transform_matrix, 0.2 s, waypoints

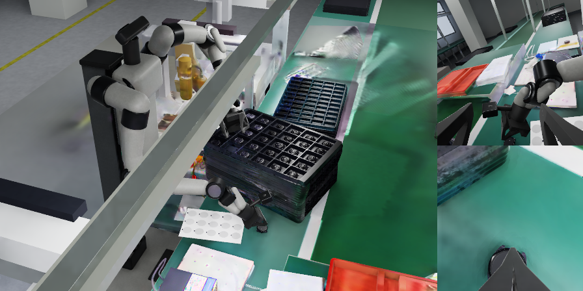R 528 -104 37, 60 38 -70, 54 -84 0, 0. L 357 44 309, 34 -94 0, -88 -32 -35, 59. Camera 836 -1455 1327, -28 78 -56, 94 34 0
right matrix: 0.590 0.544 0.597 0.528 0.385 -0.839 0.384 -0.104 0.710 0.004 -0.704 0.037; gripper: 0.000
left matrix: -0.325 -0.883 0.338 0.357 -0.119 -0.316 -0.941 0.044 0.938 -0.346 -0.002 0.309; gripper: 0.059

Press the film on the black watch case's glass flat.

right matrix: 0.583 0.544 0.603 0.532 0.391 -0.839 0.379 -0.102 0.713 0.015 -0.701 0.043
left matrix: -0.325 -0.883 0.339 0.357 -0.120 -0.317 -0.941 0.044 0.938 -0.346 -0.003 0.309; gripper: 0.060
